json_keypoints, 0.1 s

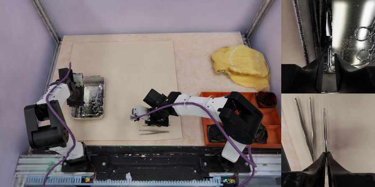R 175 -23 34, -1 33 -94, 100 1 -1, 2. L 280 363 34, 31 2 -95, 6 -100 0, 17. Camera -162 27 960, 48 3 -88, 1 -100 -3
{"right": {"points": [176.9, -62.5, 147.1, 164.2, -23.3, 33.9, 186.7, -23.2, 33.6]}, "left": {"points": [242.8, 361.0, 147.9, 281.2, 344.5, 33.9, 279.1, 381.7, 33.9]}}

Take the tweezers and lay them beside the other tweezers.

{"right": {"points": [178.7, -59.8, 136.7, 168.0, -19.5, 23.8, 188.0, -19.4, 23.7]}, "left": {"points": [245.3, 361.7, 142.0, 285.6, 345.6, 28.6, 283.3, 382.8, 28.6]}}
